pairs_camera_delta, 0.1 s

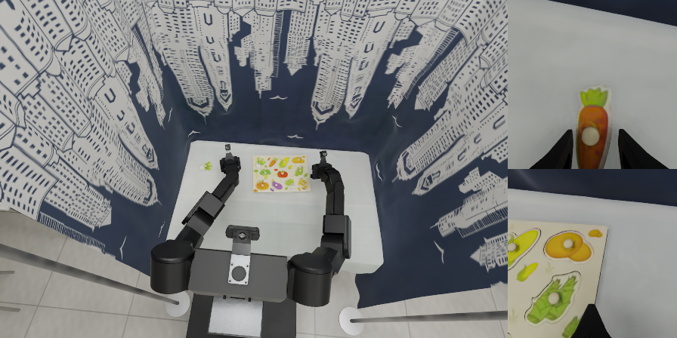R 303 -10 1415, -29 -28 92, 96 -10 27, 0. L -130 -43 1486, -13 -25 96, 98 -15 9, 33. Camera 1294, 1 -49 -87

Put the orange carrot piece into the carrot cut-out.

R: position x=+0 y=+0 z=+0 rotation rx=+0.0 ry=-0.1 rz=+0.0 | L: position x=-2 y=-10 z=-8 rotation rx=+1.4 ry=-0.1 rz=+0.4 grip=-1
